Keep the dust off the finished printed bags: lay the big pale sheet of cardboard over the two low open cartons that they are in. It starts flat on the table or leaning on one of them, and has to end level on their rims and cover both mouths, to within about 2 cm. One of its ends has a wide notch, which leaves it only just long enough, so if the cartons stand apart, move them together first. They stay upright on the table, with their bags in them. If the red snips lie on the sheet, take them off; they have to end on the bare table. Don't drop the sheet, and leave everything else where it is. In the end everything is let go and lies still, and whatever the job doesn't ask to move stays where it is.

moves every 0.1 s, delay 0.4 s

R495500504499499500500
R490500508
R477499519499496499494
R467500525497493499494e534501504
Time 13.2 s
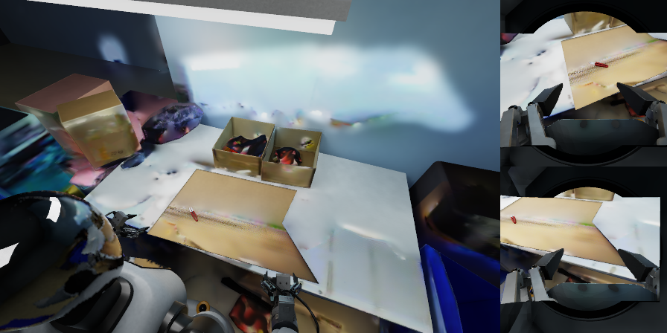C547 R527726320507558581600498492099e475681181 L376728376551557565578500438098e320683239

R455499535497491499490e549507511
R447500539496490499493
R443499542496489500490
R442499542496489500493e636469561
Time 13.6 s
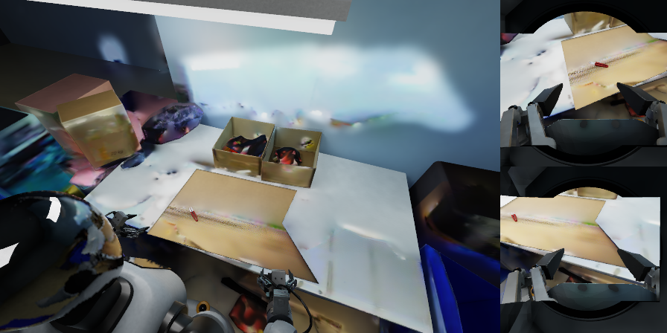C547 R520727326505561579600497496094e485682184 L376728376551557565578500438098e320683239

R441505538494488498490e624474589
R441507538493487498493e588495605
R445509539494488497489e560504612
R445511542494488497492e543505619
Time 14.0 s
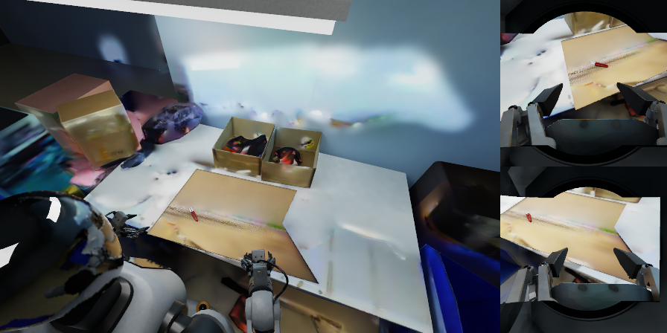C547 R500726343496565576600497507083e516681198 L376728376551557565578500438098e320683239

R443514544493488496491e532497628
R441517547493487496495e518497630
R440519549493487495495e503496625
R445520548494488494500e490494611
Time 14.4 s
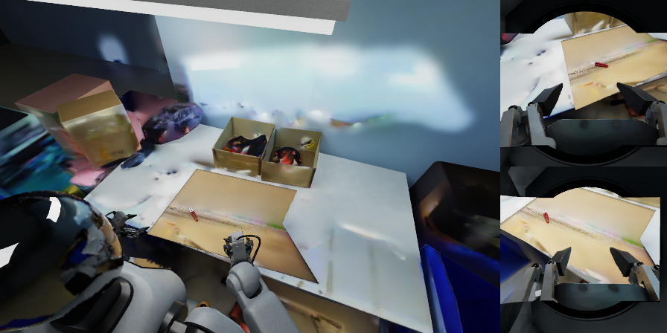C547 R480728356487570570598498520070e545678234 L376728376551557565578500438098e320683239

R455519541496490496500
R462522535496493498500
R461522535496493498496
R460523535496493498500e472488560
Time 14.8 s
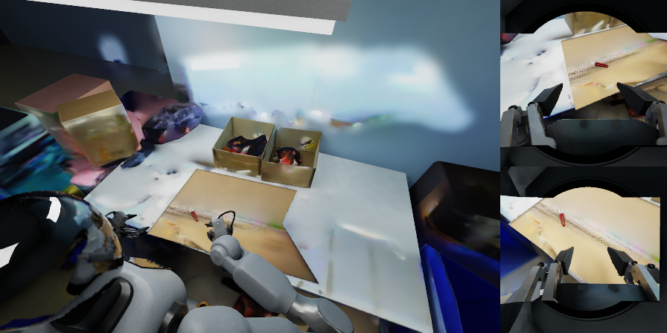C547 R456734374478576561593498536064e547680273 L376728376551557565578500438098e320683239

R462523536496493498494e469486556
R463523536496493498500
R470520531496495498500
R475518527497496498500e471486535
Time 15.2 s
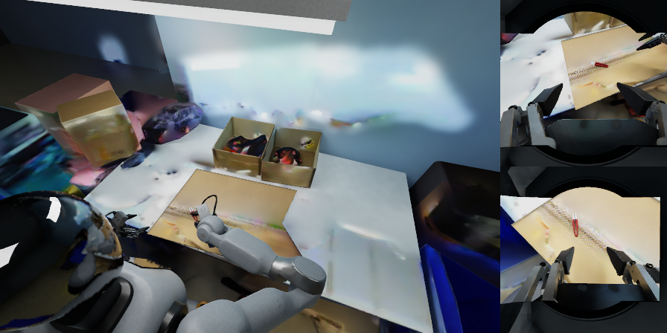C547 R438743387473580554589499546061e537679300 L376728376551557565578500438098e320683239

R484513520498497498500e480482527
R491508514
R498504507
R499501502e499493504
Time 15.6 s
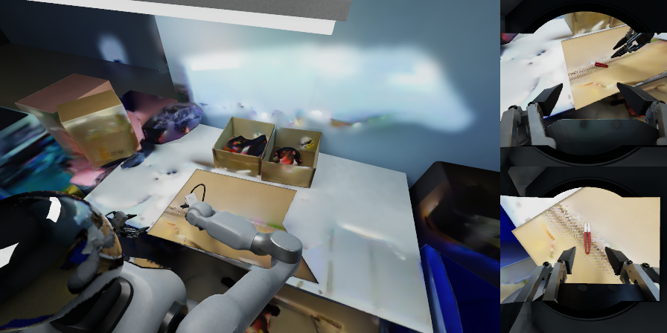C547 R423751399469583546584501554057e525675317 L376728376551557565578500438098e320683239

Re500493503
hold
hold
hold
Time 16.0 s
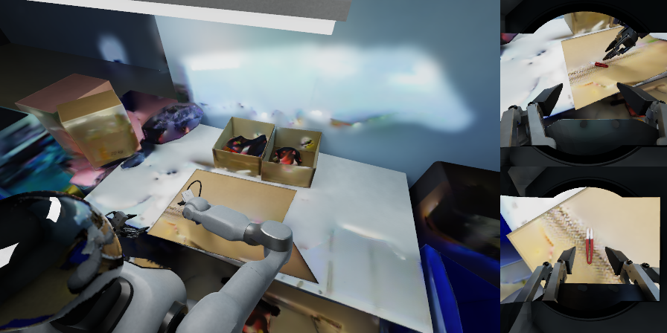C547 R421753402470584546583500555057e521672323 L376728376551557565578500438098e320683239

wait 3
R499504500
R499507501
R499515501499500500491e495490508
R499522502499500500491e493489510
R502524503500500499490
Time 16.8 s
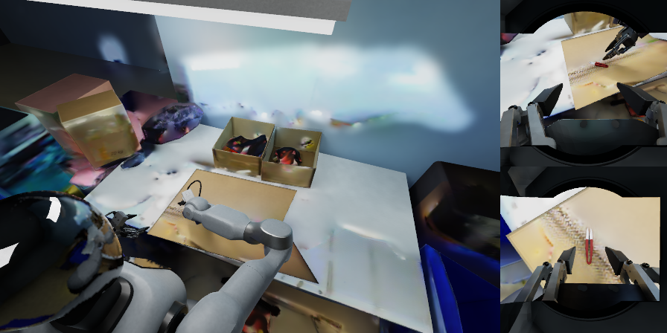C547 R421753402470584546583500555057e520670324 L376728376551557565578500438098e320683239

R503523502500501499494
R502520500500500499494e494497505
R500517499e494493507
R502511500
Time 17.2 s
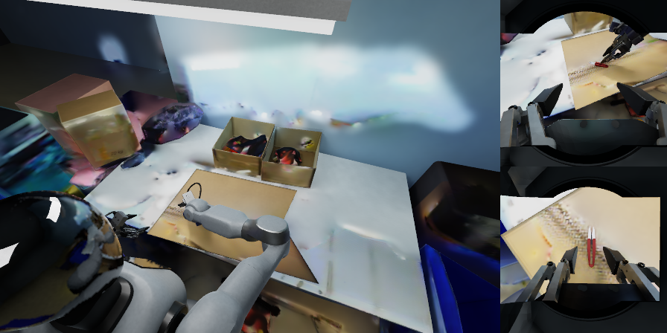C547 R420760403469584545583500555047e518668326 L376728376551557565578500438098e320683239

R502507500
R501503500500501500460
R500502499500500500460
R499501499500500500471e499496502
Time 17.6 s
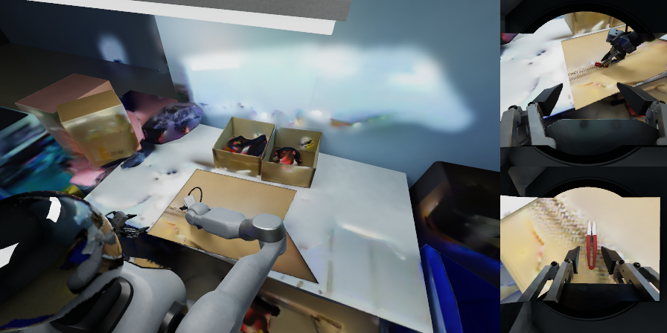C547 R420767403470584545583500555042e516668328 L376728376551557565578500438098e320683239

R500501499500500500481e499496502
R501501499500500500481
R501501499500500500481
hold
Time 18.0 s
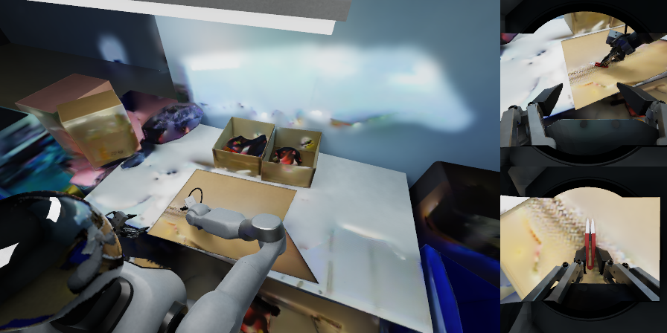C547 R420767403470584546584500555020e515668328 L376728376551557565578500438098e320683239

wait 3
R502496499 L499501499501500501500
R504492499 L499502499502500503500
R509480500 L498506497504500506500
R513470501 L498507496506500507500e499486491
R529469501501502500490e525471492 L498510494507500509492e500483489
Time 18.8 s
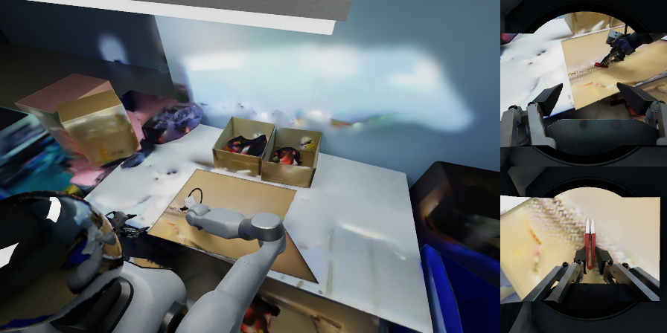C547 R421767403470584545584500555020e516666328 L376728376551557565578501438098e320683239

R542473498501504501490e532470486 L497511493508500512492
R558484496500507500490 L498511492509500512489
R564493494500508500490 L498512493509500512493
R568496493500509500490 L497513492509500512491
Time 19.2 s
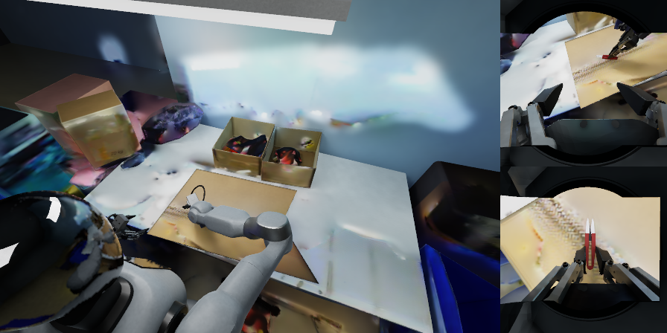C547 R427758402471584546584500554020e523661325 L374731376544556570577517439097e321679235

R570496493500509500490 L496513492509500512494e499487494
R569494494501509500490 L496515492509499512492e496488498
R570495494501509500490 L497515492509500512494
R570495494500509500490 L497515492508500512492
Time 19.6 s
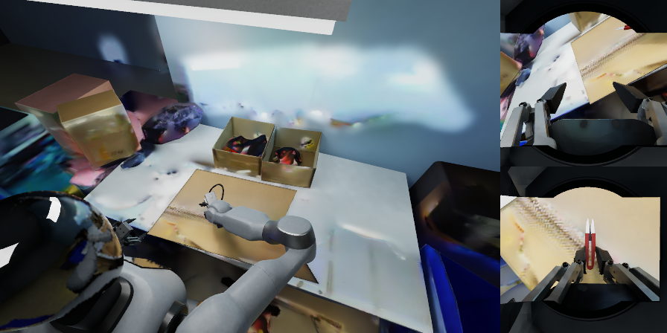C547 R455755400476584548590500543020e538653314 L372735374533552579572541443085e322674231

R572495495500509499490 L495515493508499513494
R573495496501509499490 L496514494509499512492e497502503
R575496496501510500490 L497514494509500512494e494504507
R575496496501511500490 L498516494508500513491
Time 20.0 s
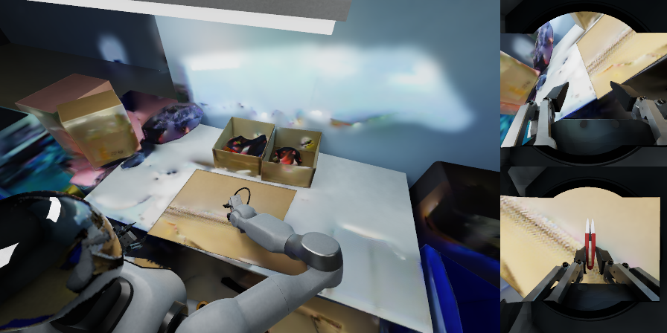C547 R484753397482584551595501531020e550648298 L370740371523545586562562451077e322671229

R575496496501510499490 L497516495509500513494
R573497496500510499490 L497516496509500513491e500514507
R573499497500510499490 L497518496509499513494e499516510
R569506497501508499490e503505483 L499521497509500512491
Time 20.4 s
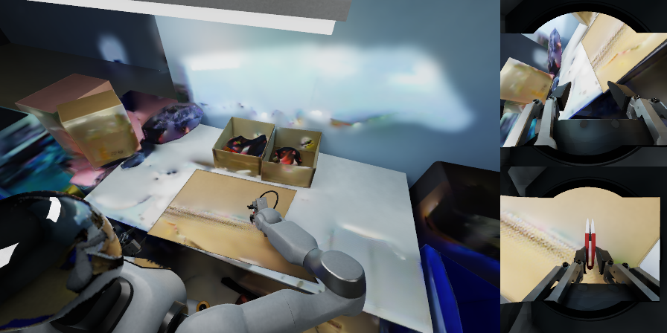C547 R513752394489584553598501518020e556645283 L368744369514536592548579462068e323674230

R567512496501507499490e502508488 L498526496508500512494
R558519496500507500490 L498529498508499513491
R553522498500505499490 L500529500508499513493e505529518
R542524498500503499490 L501529502508499512490e503530523
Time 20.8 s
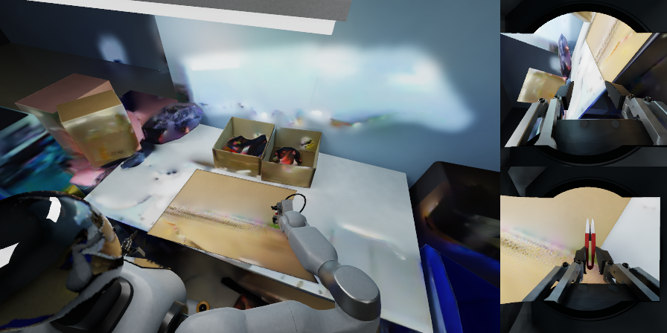C547 R541753392496584554600500507020e559644275 L368749368508523597532591476059e325681233

R534523498500503499490 L503529503509501513493
R519519500 L503526503507500511492
R507516501 L501523502505499509495
R500510503 L502515501504500507500e502514515
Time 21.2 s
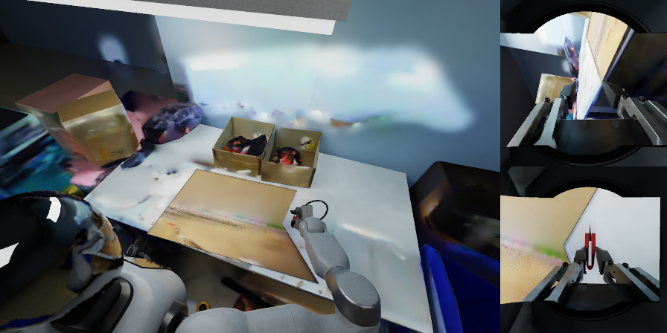C547 R562762389500584554600501500020e558647273 L367759369504511599515598489049e329691238

R500506503 L501511500502500505500e497509513
R500501503 L501506500
R499500502 L501502500
R499499503
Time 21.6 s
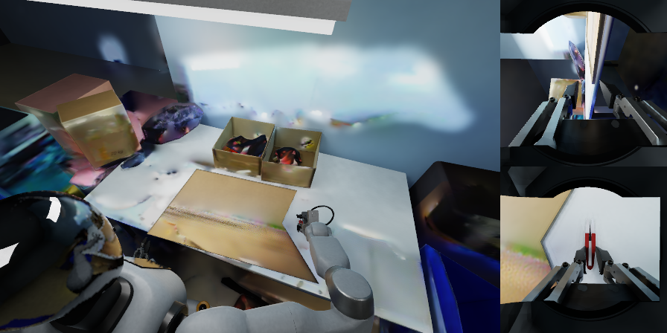C547 R566769389501584554600500498020e558650276 L369767370503501600501600499042e332700244

R499499503
R499499502
R499499502
hold
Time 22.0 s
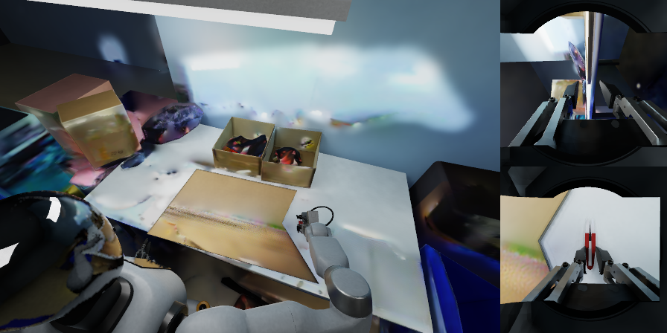C547 R566769389501584554600500498020e557650276 L369768370503501600499600499042e332702246

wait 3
R500499501500500500525 L500500503500500500493
R500499501500500500525 L500501507500500500493
R501496500500500500521 L500501514500500500484
R501493500500500500506 L499502518500500500487
R500485498 L499501518500500500488
R499478496 L499502515500500500493
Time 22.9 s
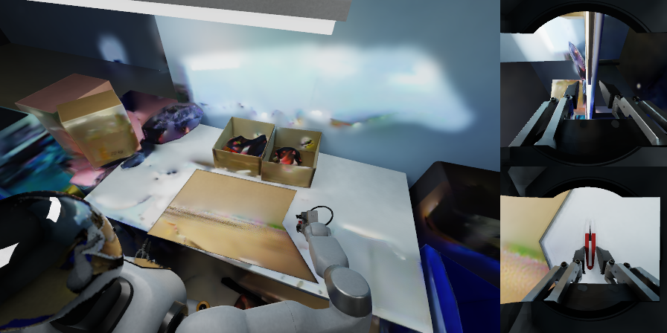C547 R566769389501584554600500498038e558650276 L369768371503501600499600499037e332702247

R494472490 L499501510
R489470484 L498501506e496502507
R486472480 L498502502500500500479e496500505
R485475481 L500501501500500500479
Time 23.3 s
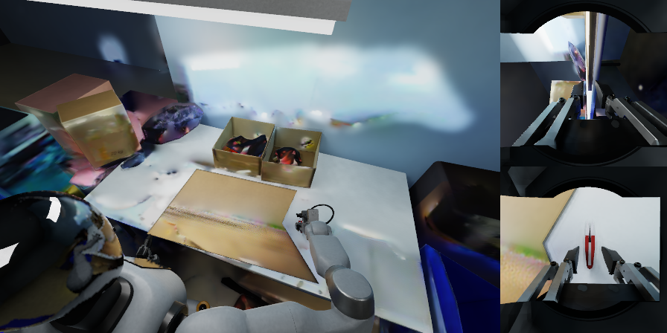C547 R566764389501584554600500498044e558648273 L369768378503500600499600500022e332705250

R488482486 L500502499499500500488
R491488491 L500499500500500500493
R495495496 L500499500500500500493
R499499498 L500499500500500500493
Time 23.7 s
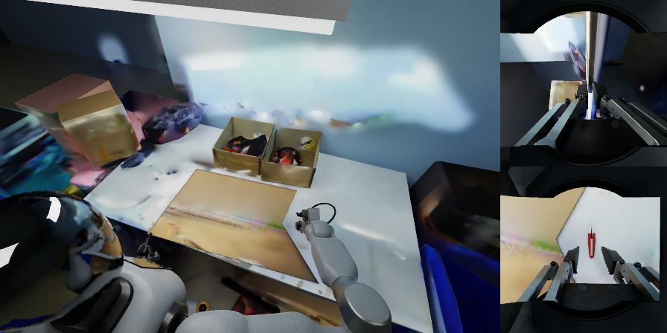C547 R563753382502584554600500498044e560643264 L369769380503500600499600500008e331706252

hold
hold
hold
hold
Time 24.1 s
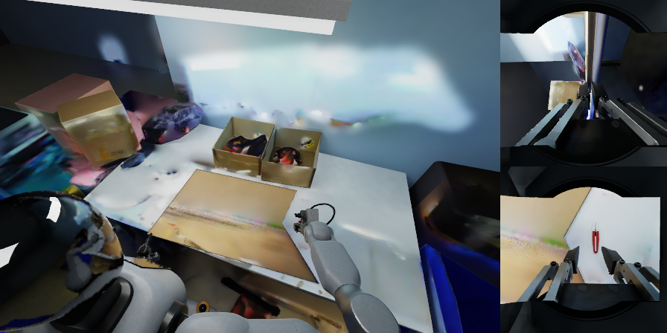C547 R560750380501584555600500498044e560642259 L369769380503501600499600499008e331706252

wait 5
R496499495501499498500 L497500500
R492498490502498496500 L495500500
R482497480504496491500 L490500499
R474497473506493487500 L486500498
R460498462507490484500 L480500497
R455497455508489481500 L477501497500500500493
R448497450509489481500 L474501497
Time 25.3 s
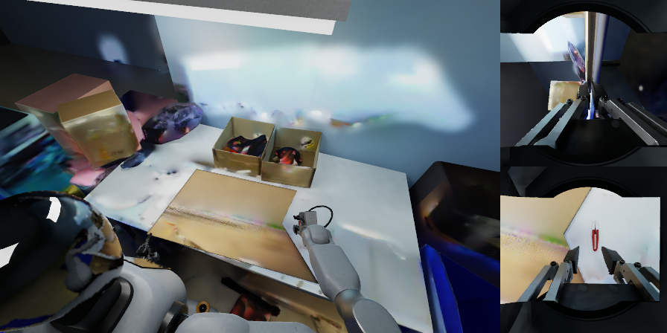C547 R560748376508581558600491500044e560641253 L368768379504501600500600499008e330705252

R449497450509489481500 L474501496500501501493
R449498449508488481505 L474500496
R452498449508489481505 L474501496
R453500448508490481500 L474501496
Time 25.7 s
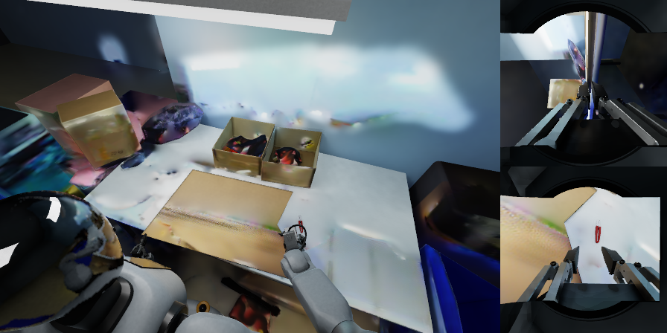C547 R546745360522568570591460511044e559641240 L360768378504501600500600499008e326702252

R454501448507489481500 L473501496
R455504450506489481500e500530514 L473500496500500500493
R459505452507490480500e498540514 L473500496
R464509458508490479500 L474501497
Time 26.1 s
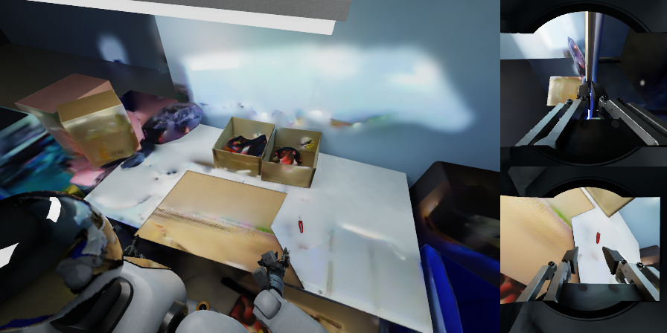C547 R529740341529547583570430515048e558644236 L351768377506501600499600499008e322698252

R467514463508489479500 L475501497500500500493
R469526469507490481500 L478500497
R475535472506493482500 L481500497
R482544484506495484500 L487500498500500501493
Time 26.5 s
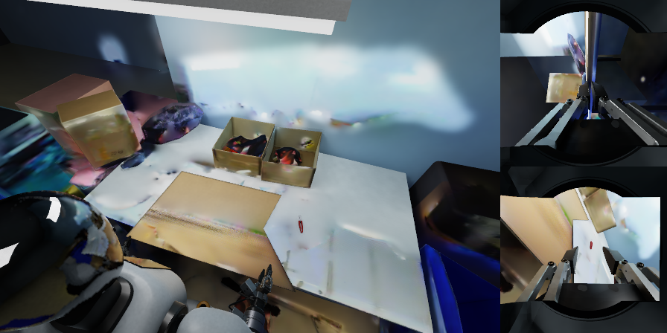C547 R513739324527526593543410513048e556657239 L341768376506501600500600499008e319695252

R488550492506495485500 L490500499
R493544498505495487500 L493501499
R495539498503496489500 L495501499
R497527499502498492500 L496501499
